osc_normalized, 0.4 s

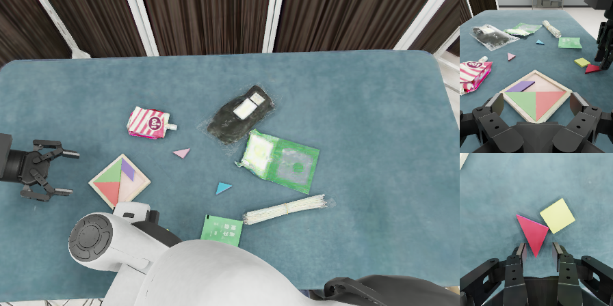R 283 192 31, 0 -1 -100, 1 -100 1, 34. L 449 396 88, 9 -89 -45, -99 -10 0, 85. Camera 241 -13 833, 37 4 -93, 10 -100 0

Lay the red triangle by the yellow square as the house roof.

[0.000, -0.001, 0.003, 0.000, 0.000, 0.000, 0.18, 0.000, 0.000, 0.000, 0.000, 0.000, 0.000, -1.00]
